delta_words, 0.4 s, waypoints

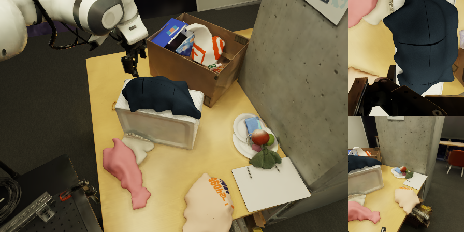R -123 558 648, 10 99 9, 23 -11 97, 89. Camera 1044, 0 79 61, 100 0 0

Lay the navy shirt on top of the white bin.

R right 2 up 2 away 1 tipaway 1 close 1
